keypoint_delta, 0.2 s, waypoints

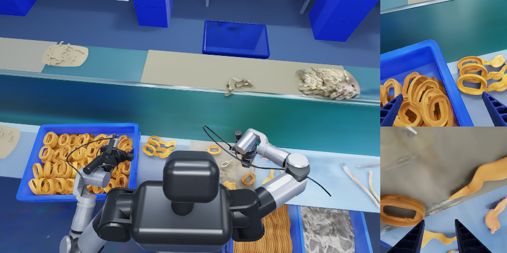R 380 1205 390, 24 97 -7, 52 -6 85, 42. L -332 1057 435, 21 58 78, 95 5 -30, 103. Camera 1275, 2 88 47, 100 -2 0

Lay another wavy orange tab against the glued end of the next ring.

R540499497472502497506502480
